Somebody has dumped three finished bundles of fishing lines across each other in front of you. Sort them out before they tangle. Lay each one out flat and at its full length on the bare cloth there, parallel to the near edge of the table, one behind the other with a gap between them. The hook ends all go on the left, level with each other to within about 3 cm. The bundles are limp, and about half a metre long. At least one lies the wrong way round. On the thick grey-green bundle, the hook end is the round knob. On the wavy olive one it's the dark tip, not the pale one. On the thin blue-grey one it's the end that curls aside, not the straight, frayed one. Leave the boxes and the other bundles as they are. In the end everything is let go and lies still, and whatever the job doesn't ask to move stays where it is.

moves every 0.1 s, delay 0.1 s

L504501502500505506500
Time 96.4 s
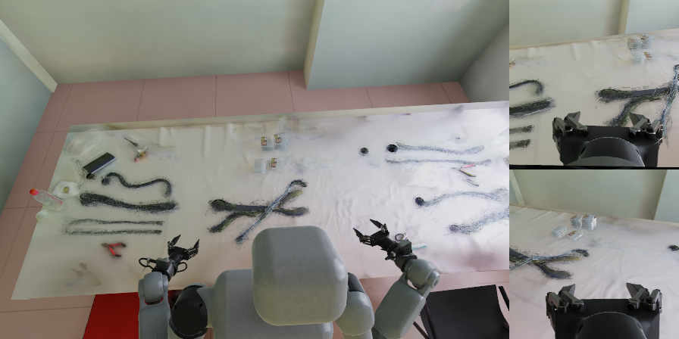C561 R611795340464556575590500543090e583777214 L420797329520561577597499476089e422750186

L508501503500510513500
L511501505500513515500
L511502505499513514500e460481512
L510503506499513514495e458479515
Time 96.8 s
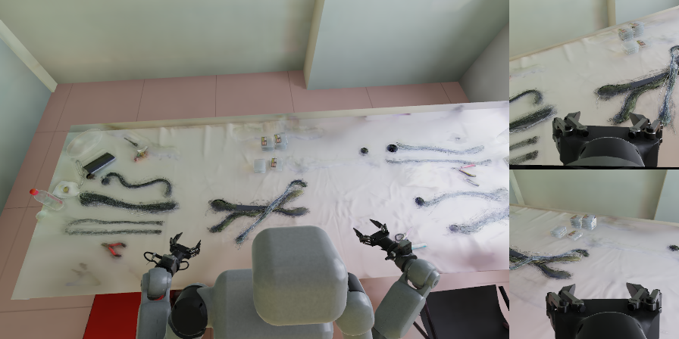C561 R611795340464556575590500543090e583777214 L423798330519565574592515463089e414747188

L511503505499514514495
L511503505500514513494
L510503506500514513500
L510504506500515512495
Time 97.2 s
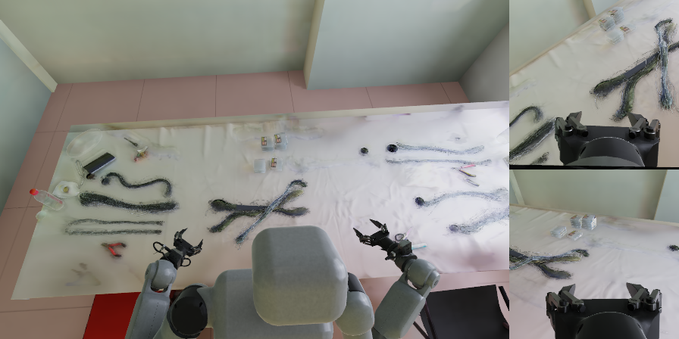C561 R611795340464556575590500543090e583777214 L426799333519570569578532446084e398740195

L510503506500515512500
L508505505499514513500e467481529
L508505505499514513500e468480532
L509504505499515512495
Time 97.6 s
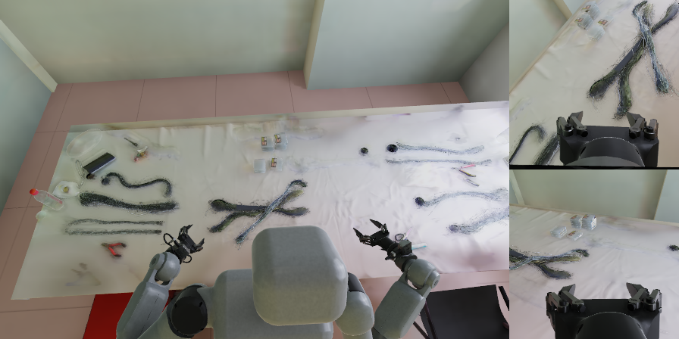C561 R611795340464556575590500543090e583777214 L429800336520574565558544432080e385734206

L509505505499516511495
L508505506499516512494
L506505506500515512500
L507504506500515511495
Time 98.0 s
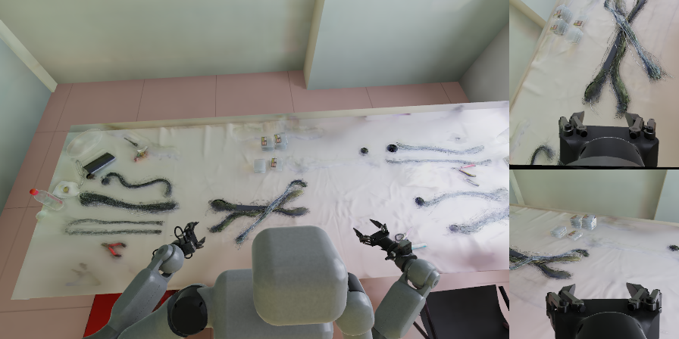C561 R611795340464556575590500543090e583777214 L432802338521578559533552421074e374726220

L507505505499516511500
L507505506499516511500
L507505506499516511500
L508506505500516510495
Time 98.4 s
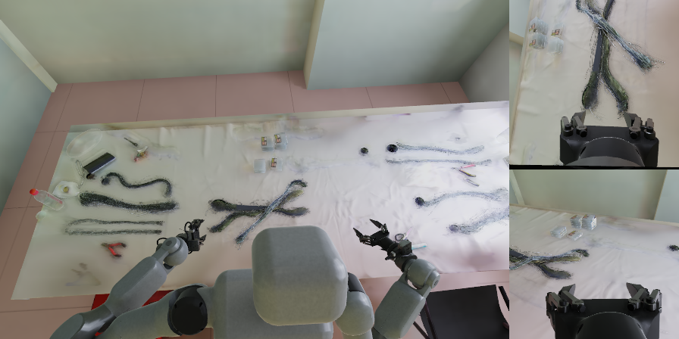C561 R611795340464556575590500543090e583777214 L436804341521582553505554416071e368718235

L507506505500516510495
L507506505499516510495
L507506505499517510500
L507507504499517510500
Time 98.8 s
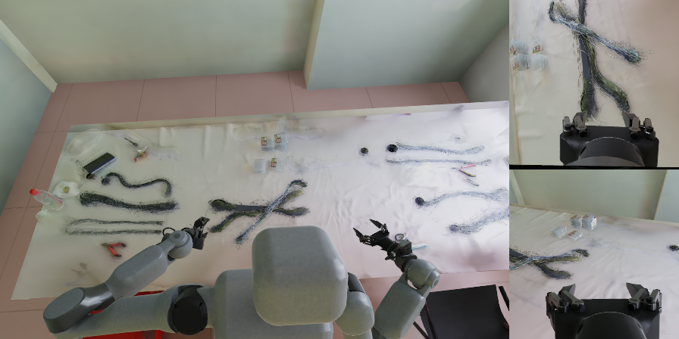C561 R611795340464556575590500543090e583777214 L439806343521585548478552418065e364709251

L507508503499516510500
L508508503499517510500
L508508503499517510500
L508508503499517509494
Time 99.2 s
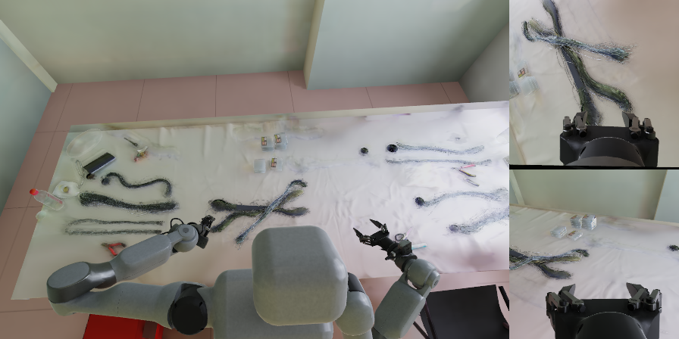C561 R611795340464556575590500543090e583777214 L443808345520589542451546426065e365700268

L509508502499517509494
L508508503499517509495
L510508502498517508500
L509508503498517508500
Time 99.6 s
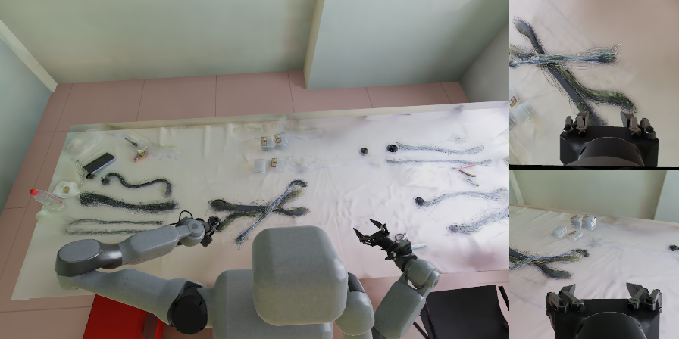C561 R611795340464556575590500543090e583777214 L447811345519592535429537440059e370693283

L509508503499517508500
L509509502499517508500
L510510500498517508500
L511510501498518508500
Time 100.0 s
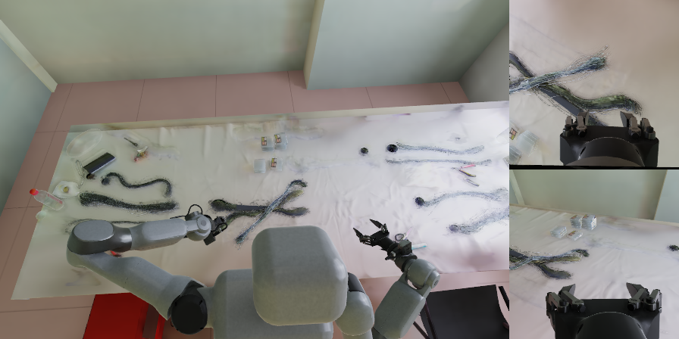C561 R611795340464556575590500543090e583777214 L451815346516595528412527460059e376689297

L511510501498518508500
L511511500498517507500
L512511500497517507500
L512512499497518507500
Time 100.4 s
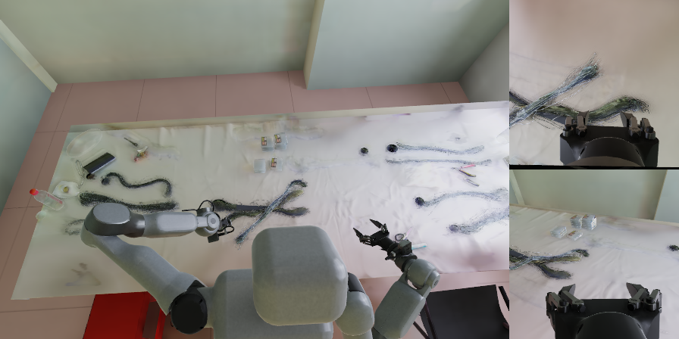C561 R611795340464556575590500543090e583777214 L456819345512597521403516483059e386686309

L513512500498518507500
L513513498497517506500
L514512498496518506500
L514512499496518506500
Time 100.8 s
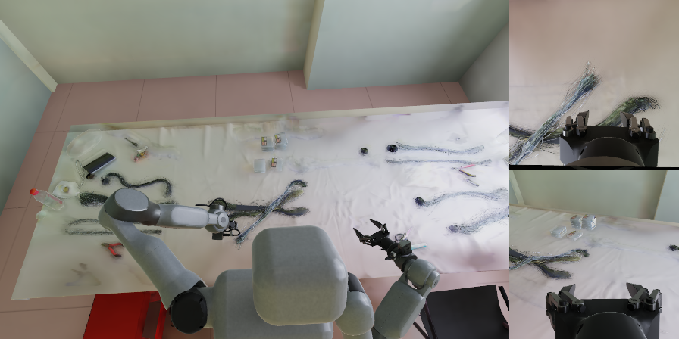C561 R611795340464556575590500543090e583777214 L461824344508599513401506509059e397685320

L514512500497517505500
L514513499496517505500
L514513498496518505500
L515513499496518504500
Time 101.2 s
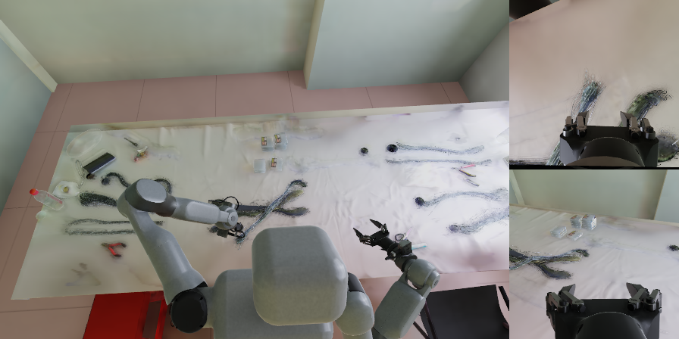C561 R611795340464556575590500543090e583777214 L467829343502600506406500534059e408686329

L513512498495517504500
L508507501497510503500
L508506502498508502500
L508507499497510501500
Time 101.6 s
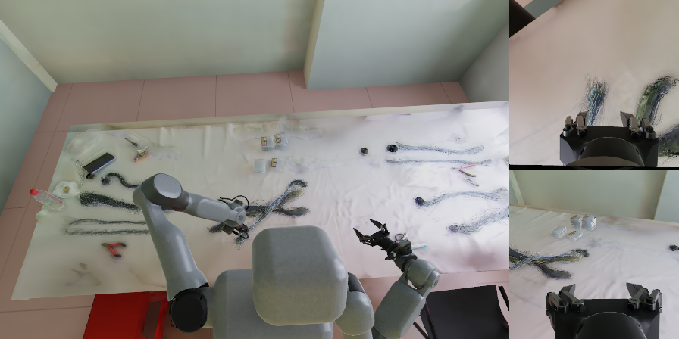C561 R611795340464556575590500543090e583777214 L471833342498600500415498553059e417688334

L509507499498509501500
L505505500499506501500
L505504499498505501500
L504504500498505501500
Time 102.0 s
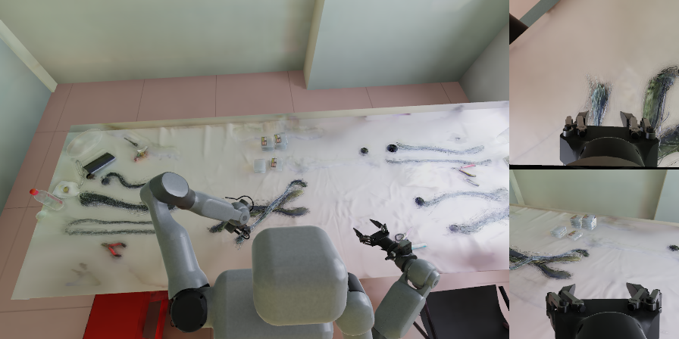C561 R611795340464556575590500543090e583777214 L474835342496600497422499562059e422689336

L505504501499506501500
L504504500498505501500
L503503499499503500500e501505501
L503502501500502500500e500505501
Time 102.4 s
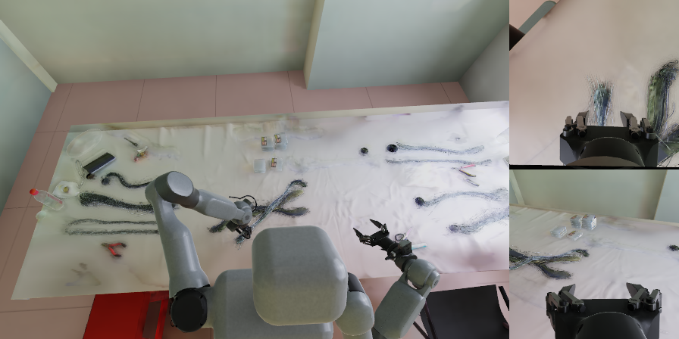C561 R611795340464556575590500543090e583777214 L476836342495600495426500568059e425690337

L503502499499503501500
L502502500
hold
hold
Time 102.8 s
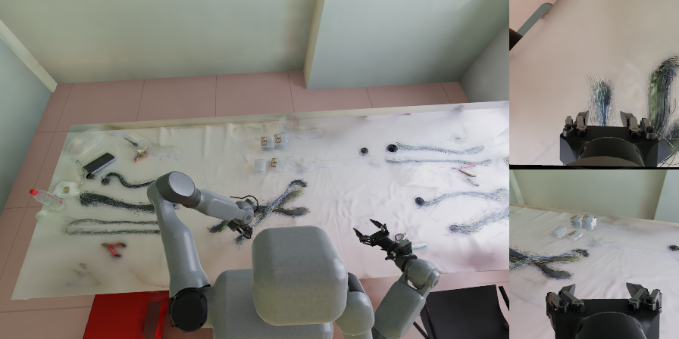C561 R611795340464556575590500543090e583777214 L476837342494600495428500570059e426692338

hold
L500502500
L500505499
L501506499
L500506499500501499500
L500506500
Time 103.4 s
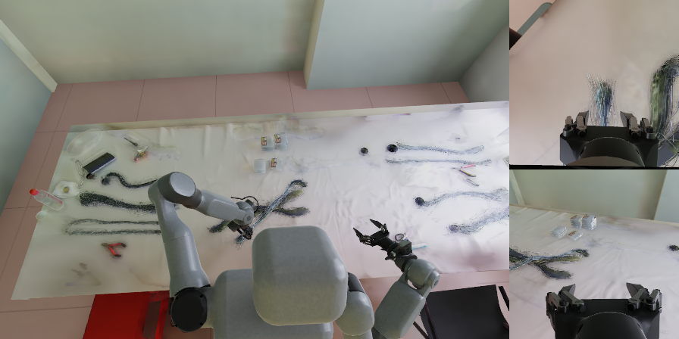C561 R611795340464556575590500543090e583777214 L477839341494600494429500570059e426693338

L499506500
L500506500500501500500
L500506500
L500506499
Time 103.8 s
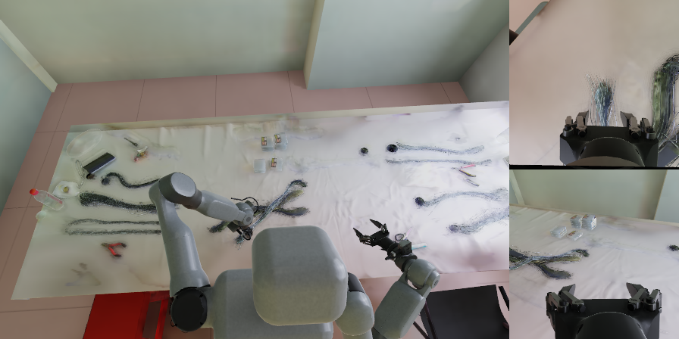C561 R611795340464556575590500543090e583777214 L477841341495600495430500571059e426695338

L499506499
L500506499500501500500
L500506500
L500506500
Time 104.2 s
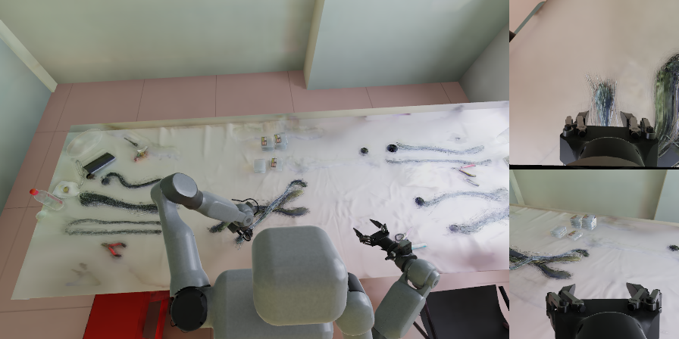C561 R611795340464556575590500543090e583777214 L477843341495600495430500572059e427697339

L499506500
L500506500
L500506500
L500506500e497509500
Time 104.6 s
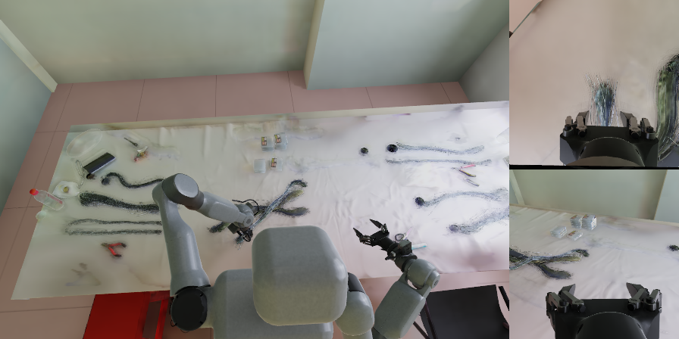C561 R611795340464556575590500543090e583777214 L477845341495600495430500572059e427698339

L500506500e496509500
L500506501
L500506501
L499506501
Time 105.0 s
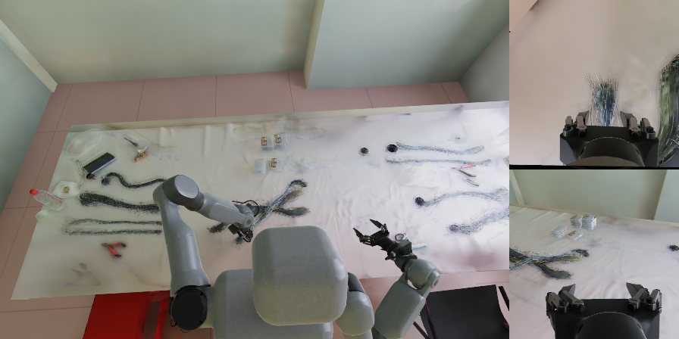C561 R611795340464556575590500543090e583777214 L477848341495600494431500572059e427701339

L500506500
L500500500
hold
L500499500
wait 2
L500498499
L500498499500500500460
